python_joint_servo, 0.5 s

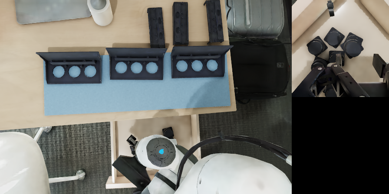R joints 5 56 11 -128 -25 180 93, 390 215 -118, -11 15 -98, 82 58 0, 57. Camera 525 199 793, 6 -6 -100, -24 -97 4
arm.servo_j([0.095, 0.979, 0.198, -2.226, -0.428, 3.137, 1.616])
arm.gripper.move(0.057)

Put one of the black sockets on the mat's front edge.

arm.servo_j([0.167, 1.168, 0.154, -2.068, -0.417, 3.173, 1.615])
